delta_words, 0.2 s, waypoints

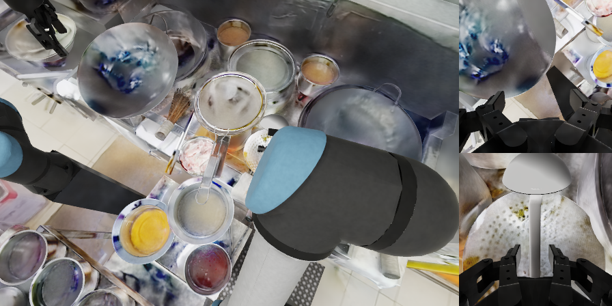R 179 819 338, 7 90 43, 99 0 -17, 38. L -454 430 496, 1 100 1, 31 1 -95, 85. Camera 929, 0 93 37, 100 0 0

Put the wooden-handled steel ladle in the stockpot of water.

R right 2 down 12 away 6 tipaway 0 L right 0
